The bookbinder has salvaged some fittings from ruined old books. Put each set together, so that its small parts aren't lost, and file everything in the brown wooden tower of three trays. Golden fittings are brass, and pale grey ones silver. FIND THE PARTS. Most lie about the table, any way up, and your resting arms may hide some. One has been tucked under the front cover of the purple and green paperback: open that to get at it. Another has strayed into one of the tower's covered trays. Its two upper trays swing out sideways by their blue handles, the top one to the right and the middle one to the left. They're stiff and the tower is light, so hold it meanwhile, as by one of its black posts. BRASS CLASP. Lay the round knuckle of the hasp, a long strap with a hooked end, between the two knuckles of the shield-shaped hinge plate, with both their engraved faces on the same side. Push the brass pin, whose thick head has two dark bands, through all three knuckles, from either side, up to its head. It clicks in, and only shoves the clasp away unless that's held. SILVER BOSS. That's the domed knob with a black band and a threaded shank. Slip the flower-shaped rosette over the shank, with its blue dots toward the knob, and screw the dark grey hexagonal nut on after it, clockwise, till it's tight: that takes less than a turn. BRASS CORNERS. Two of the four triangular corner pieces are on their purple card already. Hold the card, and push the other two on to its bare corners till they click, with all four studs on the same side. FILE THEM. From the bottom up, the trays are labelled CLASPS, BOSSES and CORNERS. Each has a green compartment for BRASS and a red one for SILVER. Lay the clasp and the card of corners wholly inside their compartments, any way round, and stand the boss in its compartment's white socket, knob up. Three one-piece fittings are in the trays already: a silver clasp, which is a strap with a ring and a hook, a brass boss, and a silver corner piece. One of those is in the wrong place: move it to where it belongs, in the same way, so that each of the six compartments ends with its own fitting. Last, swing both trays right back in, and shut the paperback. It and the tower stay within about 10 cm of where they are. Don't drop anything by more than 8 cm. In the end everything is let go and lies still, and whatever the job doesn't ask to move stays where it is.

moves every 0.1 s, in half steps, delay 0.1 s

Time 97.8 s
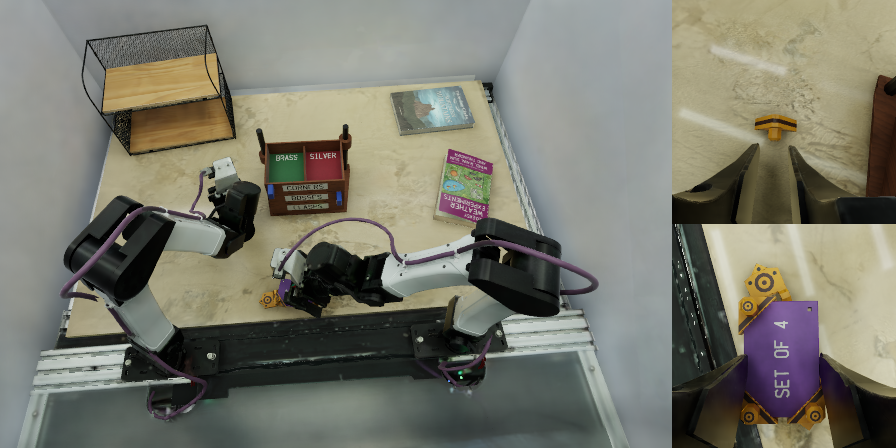C562 R472719321426565517522499598060 L432720388460544580589499545025

L500502498
hold
hold
hold
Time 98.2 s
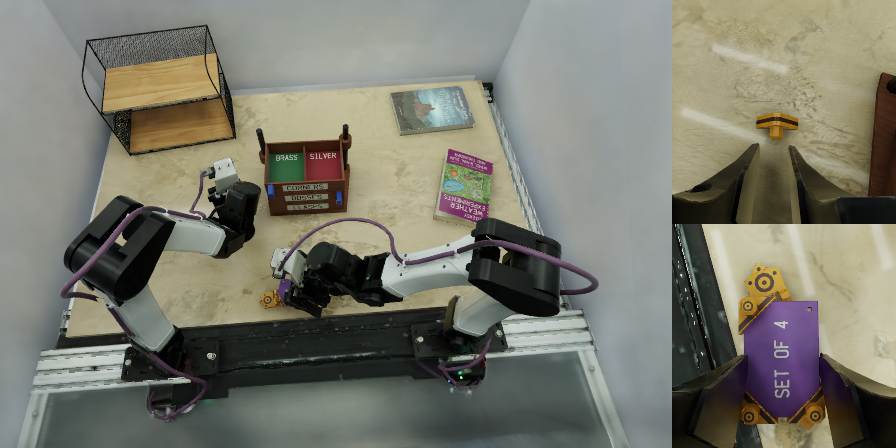C562 R472719321426565517522499598060 L432721388460545580589500545025

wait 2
L498512506502504500500
L495522508
L495524510
L493524508500506500500
L491518507502506500500
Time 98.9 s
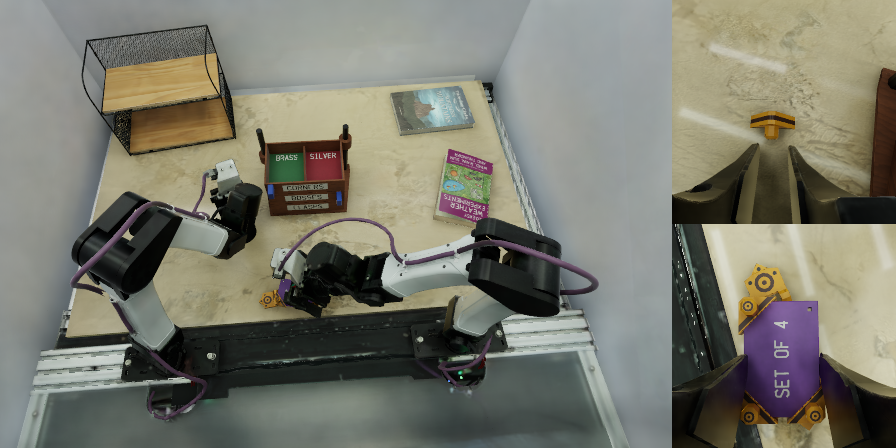C562 R472719321426565517522499598060 L433724389461545580590500543025

L491518507502508500500
L491518507500506500500
L490516505
L487514507
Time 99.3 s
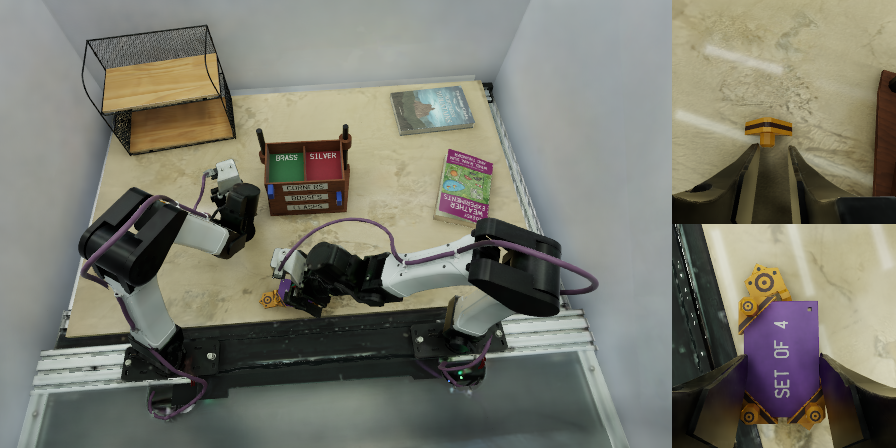C562 R472719321426565517522499598060 L432726391463545581591499542025

L489510509
L491508507
L494508504
L494508500
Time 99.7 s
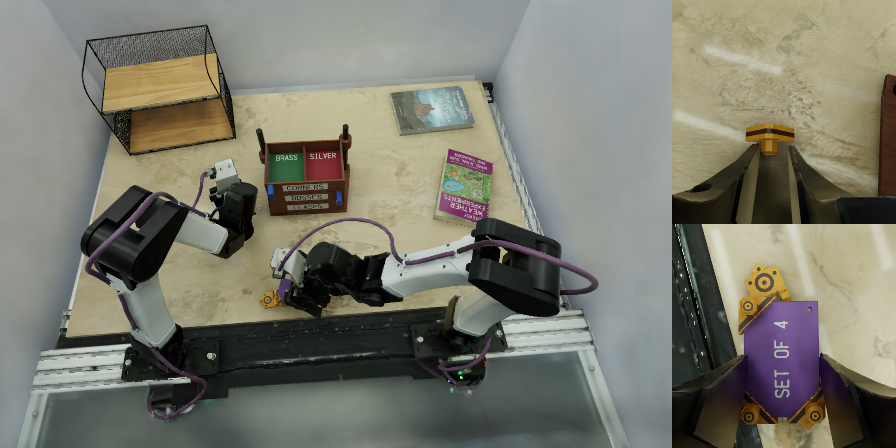C562 R472719321426565517522499598060 L431726392463544582591498542025

L494508500
L494508500
L494508500
L496508498
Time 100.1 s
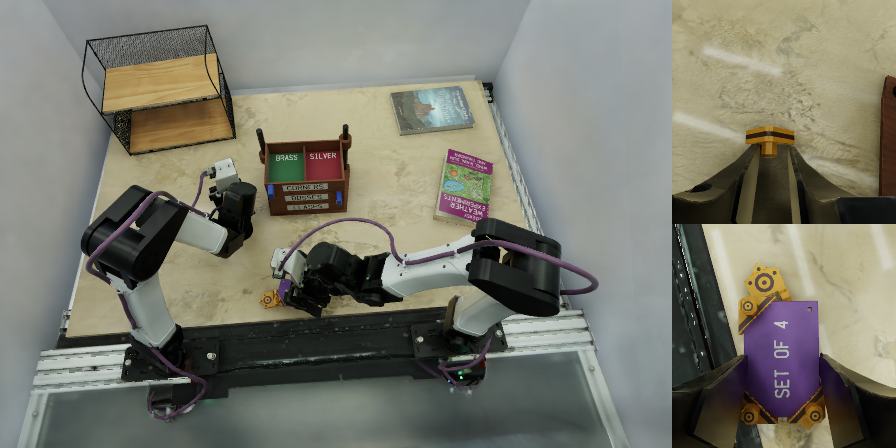C562 R472719321426565517522499598060 L431726393464544582591498541025

L496508494
L498508494
L498508494
L498508494
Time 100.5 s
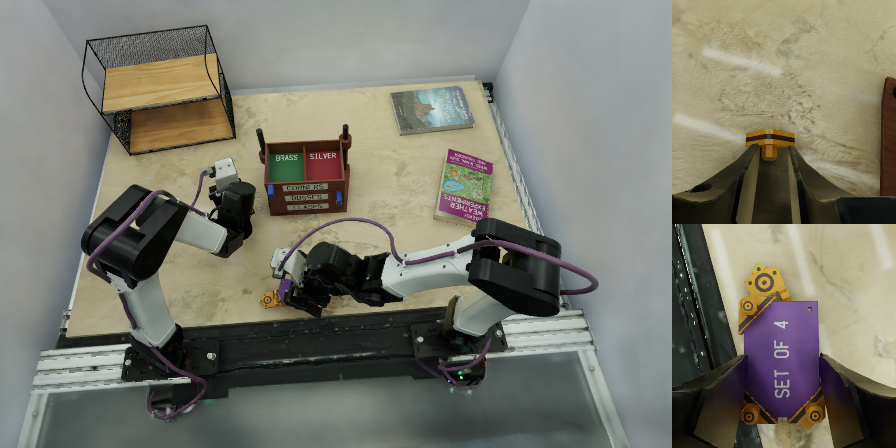C562 R472719321426565517522499598060 L431726393464544582591498541025

L498508494
L498508494
L501502492
L503498490500500500500
L501504490
L499510490498502502500
L495512492
L497510492
L499510492
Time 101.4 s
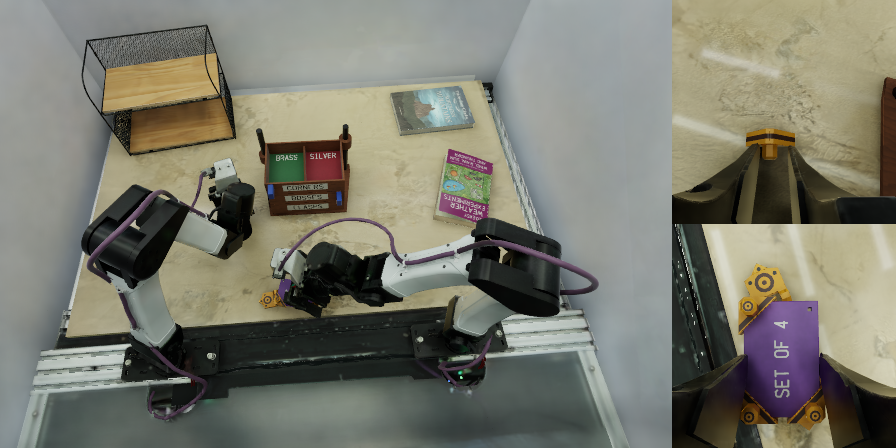C562 R472719321426565517522499598060 L431726393464543583591498541025

L499510490
L499510490
L497510490
L497510492
L497510492
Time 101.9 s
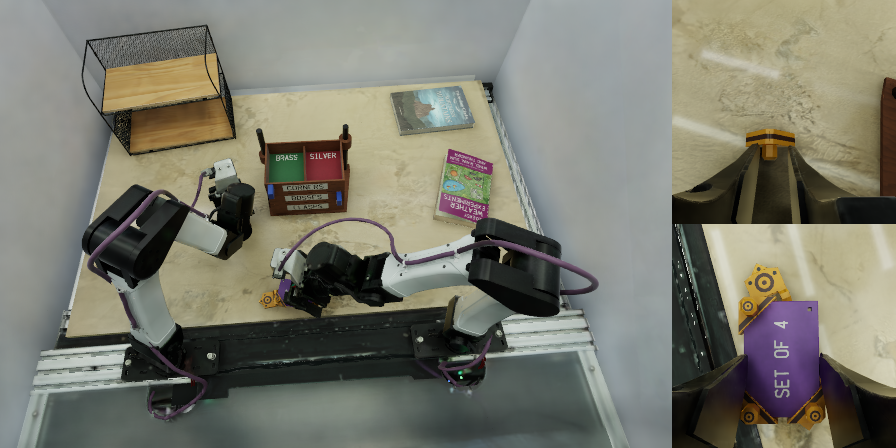C562 R472719321426565517522499598060 L431726393464543583591497541025

L499510492
L497510492
L497510492
L497510492
L497510492
L497510492
L496510494
L496508494
L496508496
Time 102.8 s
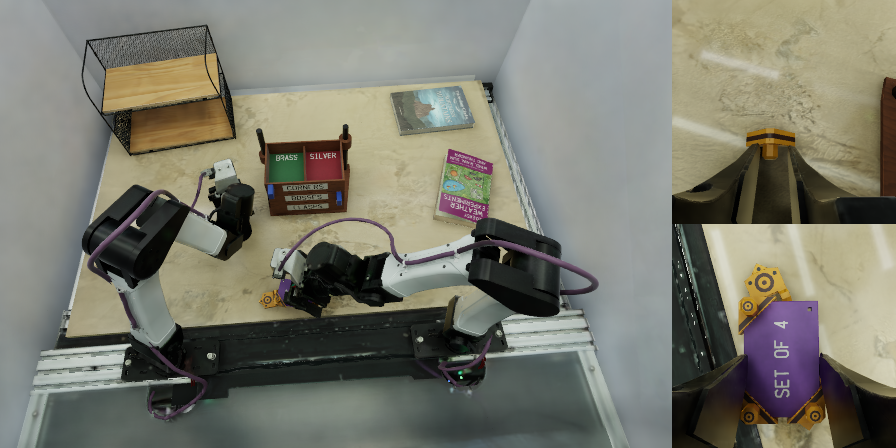C562 R472719321426565517522499598060 L431726393464543583591497540024

L498508494
L498508494
L498506494
L496506496
L496508496
L498508496
L498508494
L498506496
L498496494
L499486492
L501490488
L503492484
L505492486
L505494490
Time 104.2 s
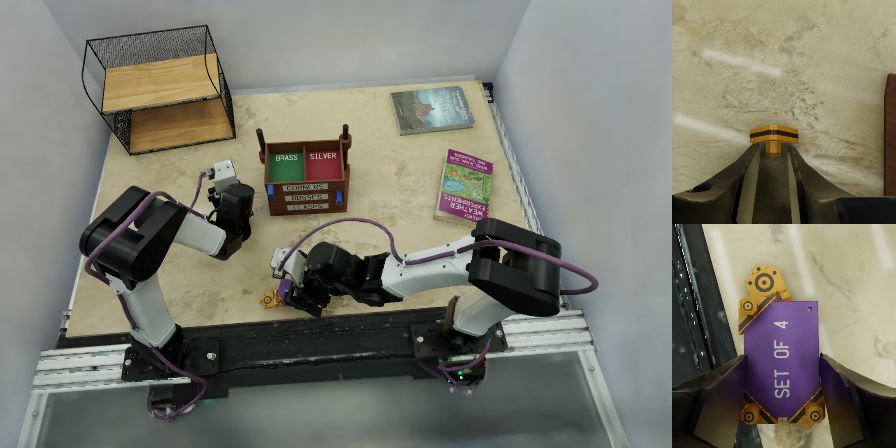C562 R472719321426565517522499598060 L431726391464544582591498541024

L505498492
L504502494
L504504496
L504504496
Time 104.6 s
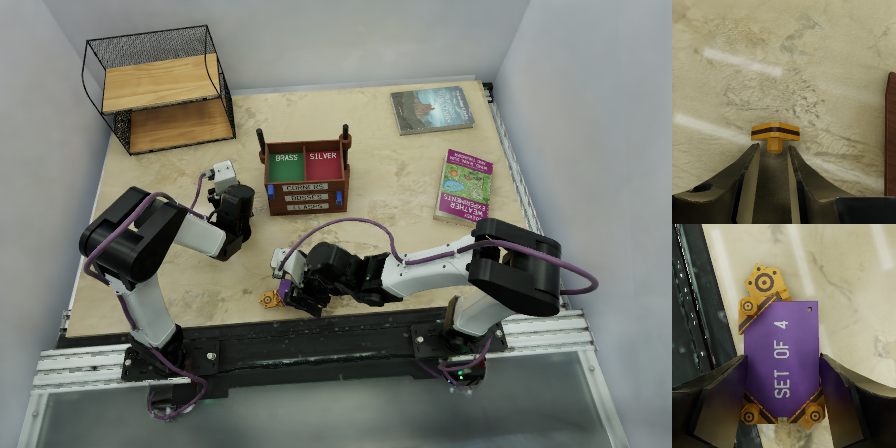C562 R472719321426565517522499598060 L431726391464544582591498541024

L504504496
L504504496
L504504496
L504504496
L504504496
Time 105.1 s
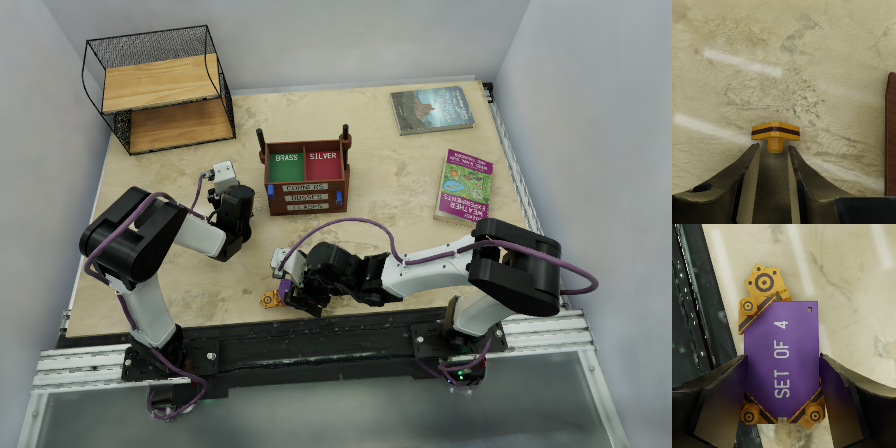C562 R472719321426565517522499598060 L431726391464543583591498541024

L504504496
L504504498
L502504498
L502502498
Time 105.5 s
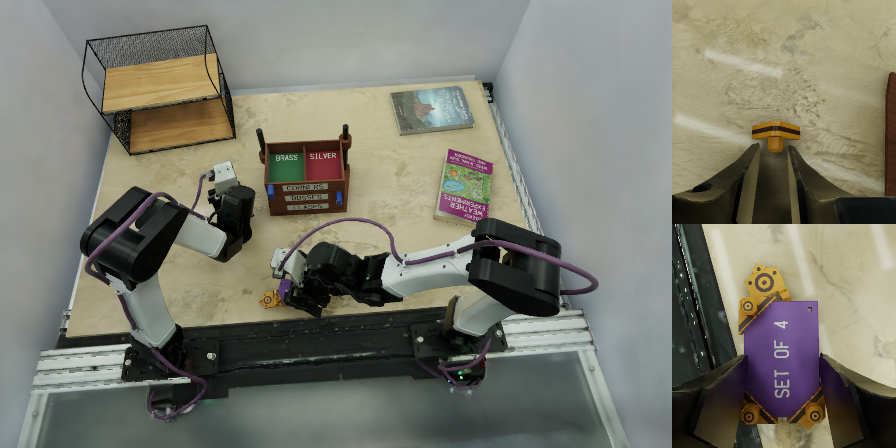C562 R472719321426565517522499598060 L431726391463543583591498542024

L502502498
L502502498
L502502498
L502502498
L502502498
L502502498
hold
L502502498498500500493
L502500500500500500493
L500500502498500500494
L498500506
